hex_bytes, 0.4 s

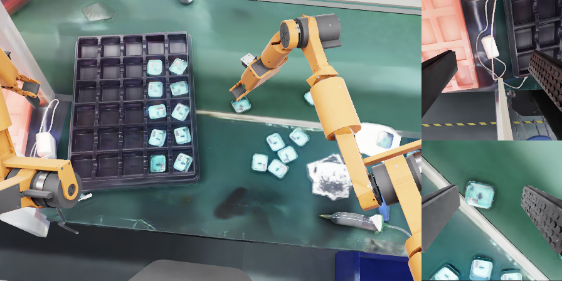R 93 995 559, -15 97 20, 79 -1 61, 62. L -398 842 443, 2 100 1, 99 -2 -14, 72. Camera 1066, 0 92 39, 100 0 0

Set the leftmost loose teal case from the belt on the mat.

7B98338C27FD8018011CC80080080080080080003C
